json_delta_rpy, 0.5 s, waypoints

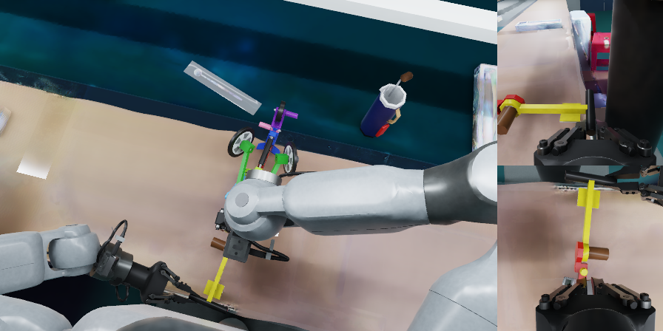R 265 38 107, 1 14 -99, 0 99 14, 10. L 103 88 55, -11 -86 -50, -99 13 0, 15. Camera 136 -28 1060, 28 7 -96, 24 -97 0

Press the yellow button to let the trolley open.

{"right": {"position": {"x": -4.1, "y": -1.0, "z": -15.6}, "rotation": {"roll": -0.4, "pitch": 0.1, "yaw": 0.5}, "grip": 0.12}, "left": {"position": {"x": -0.1, "y": -0.1, "z": 0.1}, "rotation": {"roll": -0.1, "pitch": 0.0, "yaw": 0.0}, "grip": 0.04}}
